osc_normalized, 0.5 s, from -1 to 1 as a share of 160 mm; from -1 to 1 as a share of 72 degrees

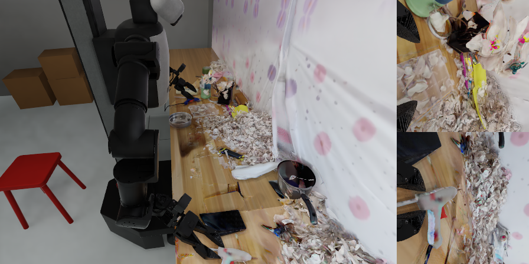R 223 -638 19, 75 -54 -39, -56 -83 7, 32. L 266 337 94, 78 -22 -58, -28 -96 -2, 92. Camera 115 -909 742, 10 79 -61, 99 -13 0

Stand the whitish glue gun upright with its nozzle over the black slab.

[-0.090, 0.236, 0.343, 0.329, 0.084, 0.006, 1.00, 0.000, 0.000, 0.000, 0.000, 0.000, 0.000, -1.00]
